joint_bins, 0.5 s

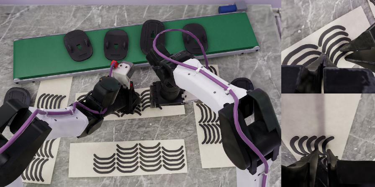R joints 32 120 87 -57 0 115, 330 -60 23, 1 0 -100, -99 -12 -1, 17. L joints -38 110 47 30 6 -26, 343 -7 20, 59 -61 -53, -43 -80 43, 0. Camera 2 -5 863, 39 -1 -92, 3 -100 2

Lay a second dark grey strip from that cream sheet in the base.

127 131 128 126 130 128 49 128 128 128 127 128 128 0
